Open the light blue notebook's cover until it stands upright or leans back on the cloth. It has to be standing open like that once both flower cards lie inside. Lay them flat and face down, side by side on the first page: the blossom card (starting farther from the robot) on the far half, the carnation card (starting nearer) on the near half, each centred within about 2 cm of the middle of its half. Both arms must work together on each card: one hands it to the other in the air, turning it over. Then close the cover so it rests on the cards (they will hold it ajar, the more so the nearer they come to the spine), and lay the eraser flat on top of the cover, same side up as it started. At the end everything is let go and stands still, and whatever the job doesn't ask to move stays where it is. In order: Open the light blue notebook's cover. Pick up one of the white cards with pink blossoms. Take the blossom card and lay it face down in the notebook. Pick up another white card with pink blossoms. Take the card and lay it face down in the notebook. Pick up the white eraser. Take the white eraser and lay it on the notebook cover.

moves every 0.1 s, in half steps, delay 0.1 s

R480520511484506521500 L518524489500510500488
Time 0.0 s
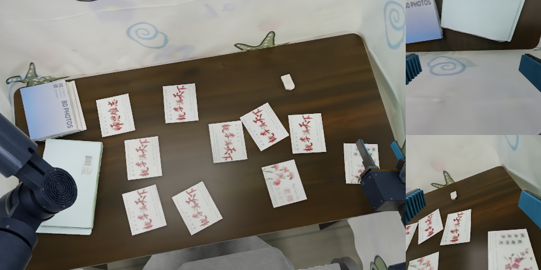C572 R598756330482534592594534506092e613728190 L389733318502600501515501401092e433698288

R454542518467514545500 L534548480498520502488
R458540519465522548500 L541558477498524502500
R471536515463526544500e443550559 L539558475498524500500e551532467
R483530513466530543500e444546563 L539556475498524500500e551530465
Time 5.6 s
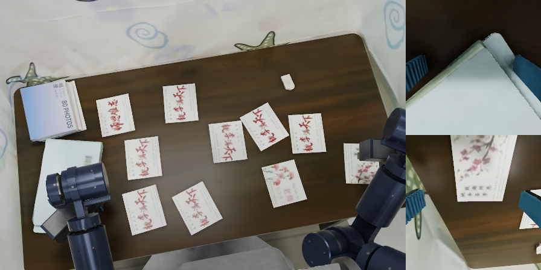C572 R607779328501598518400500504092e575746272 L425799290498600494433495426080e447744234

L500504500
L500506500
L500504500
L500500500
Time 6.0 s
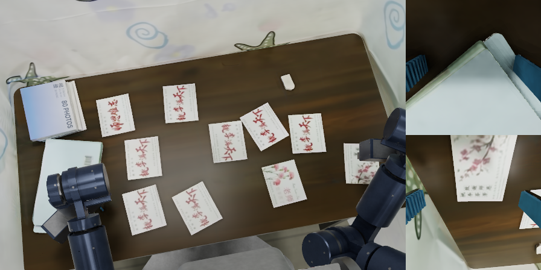C572 R607779328501598518400500504092e575746272 L425799291498600495433495426080e447744234

hold
L500498500
L500496500
L500496500
L502496500
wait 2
L500498502
L499498504
L499500504500498500500
L499500504
L499500504
L499498506500498500500
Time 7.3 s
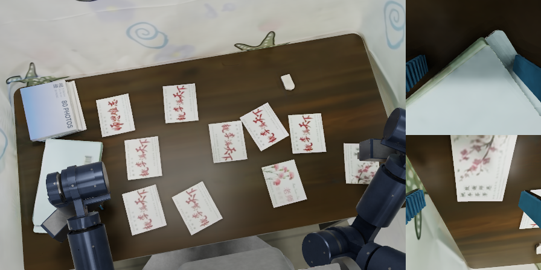C572 R607779328501598518400500504092e575746272 L425799291498600494434495425080e447744235

L499498504
L499500504
L499500504500498500500
L499500504
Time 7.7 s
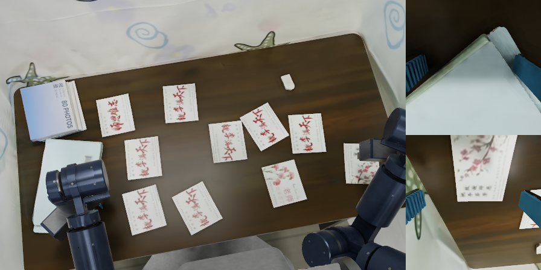C572 R607779328501598518400500504092e575746272 L425799292498600494434494425080e447744236

L499500506500498500500
L501500506e509492506
Le509494504
hold
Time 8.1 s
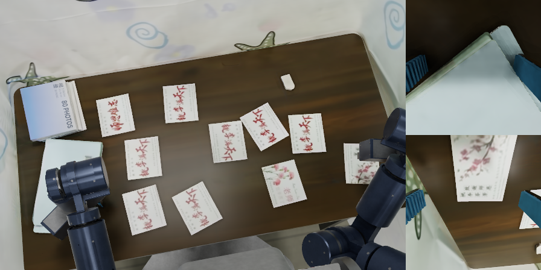C572 R607779328501598518400500504092e575746272 L425799293498600494436494424080e448743237

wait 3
L500498502500498500500
L499496504
L499492506500496502500
L499488508500494502500
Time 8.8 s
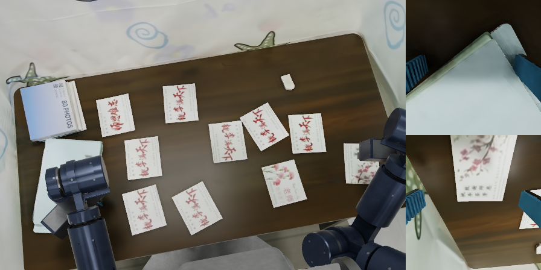C572 R607779328501598518400500504092e575746272 L425799293498600494436494423080e448742237

L498486510500492500500
L498482512500490500500
L496478511502490500500
L496476509502490500500
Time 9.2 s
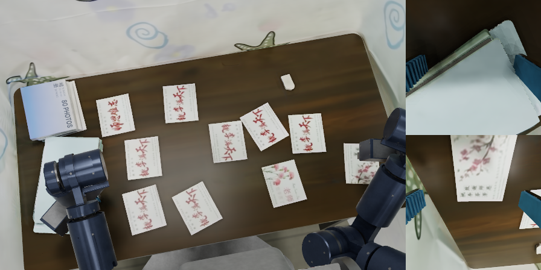C572 R607779328501598518400500504092e575746272 L425795295498600493441493419080e449741241

L495476507500490500500
L494474509500488500500
L491468506500492500500
L487462506
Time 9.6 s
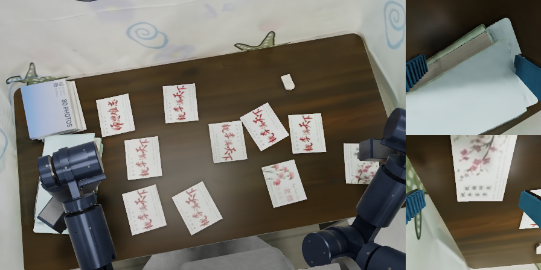C572 R607779328501598518400500504092e575746272 L423790296498600493448493415080e449739244

L482460501501496504512
L477460492501492508512
L475454493501484516500
L476450500504478523500
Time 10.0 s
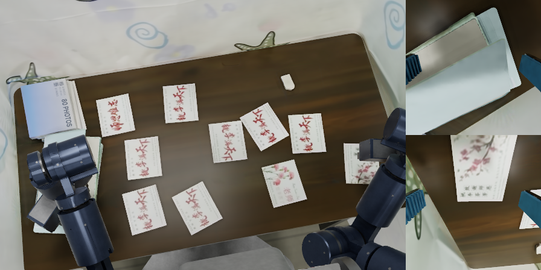C572 R607779328501598518400500504092e575746272 L419782296493600494453491412092e449737248

L480460500505480519500
L484472501505484515500e491502502
L484476501503484515500e489506502
L482478501503484515500
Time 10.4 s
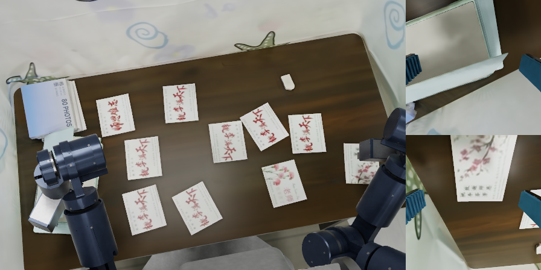C572 R607779328501598518400500504092e575746272 L415773297481598496467489406092e450736248

L479480502505484515500
L479484502505486515500
L479484502505486515500
L479484502505484515500
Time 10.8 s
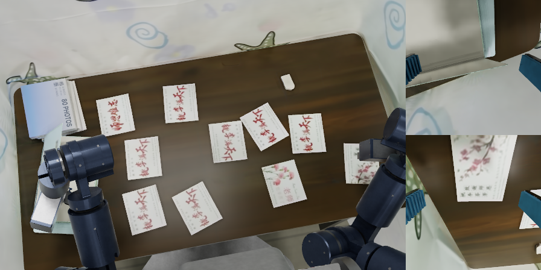C572 R607779328501598518400500504092e575746272 L411769296471596496480489403092e449736248

L475490504505486515500
L473494505507488516500
L473494503507486516500
L479496502504490511500e482510499
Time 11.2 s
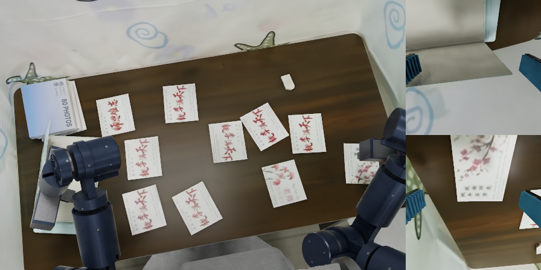C572 R607779328501598518400500504092e575746272 L405767298460592497492493401092e448737248

L479496502506490513500e480512496
L477498502507490516500
L479500502506490513500
L483500503506490513500
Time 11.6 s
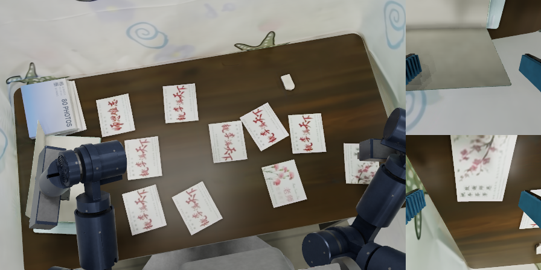C572 R607779328501598518400500504092e575746272 L401766298452588498499497400092e445739247

L491498502503494507500
L492500501501498504500
L487502502503496507500
L486500501505494505500
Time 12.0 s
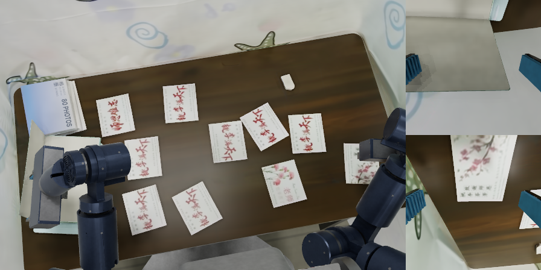C572 R607779328501598518400500504092e575746272 L398766299446584497504500400092e444740246

L488500500503496505500e484508499
L490500500503498505500e484508499
L489500502503498505500
L491502502
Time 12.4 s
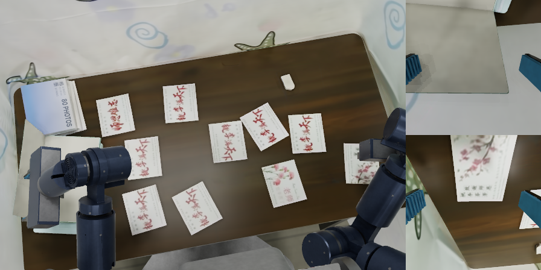C572 R607779328501598518400500504092e575746272 L395767299443582498507502400092e442742245

L492502501502496502500
L496500499
L496500501
L494500501502498502500
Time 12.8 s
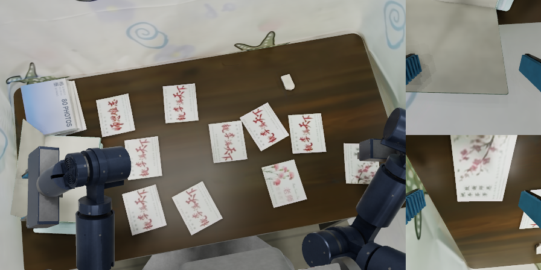C572 R607779328501598518400500504092e575746272 L394767299442581498508504400092e441742245

L494500501
L496502501
L496502499500500502500
L496500501502498502500
